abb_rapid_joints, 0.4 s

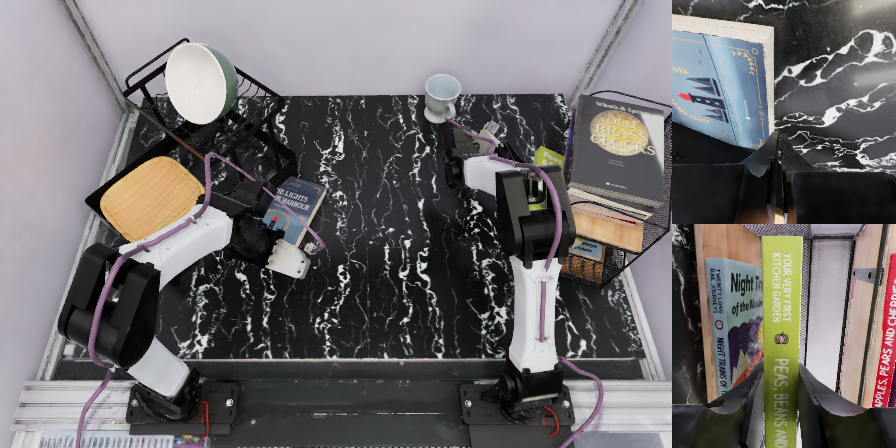R joints 9 132 86 -18 78 -22, 445 -406 93, 25 -95 -19, -6 -21 98, 23. L joints -26 91 56 -42 4 85, 292 194 61, 17 -16 -97, -91 35 -22, 0. Camera -172 10 975, 50 1 -86, 1 -100 -1
T_ROB_R: MoveAbsJ [8.8,131.8,86.1,-17.5,77.6,-21.7], vmax, fine, tool0;
T_ROB_R: g_MoveTo 22.8;
T_ROB_L: MoveAbsJ [-25.8,91.0,56.0,-42.3,4.3,85.5], vmax, fine, tool0;
T_ROB_L: g_MoveTo 0.0;

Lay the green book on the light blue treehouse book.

T_ROB_R: MoveAbsJ [5.3,127.1,73.8,6.0,75.6,-36.4], vmax, fine, tool0;
T_ROB_R: g_MoveTo 0.0;
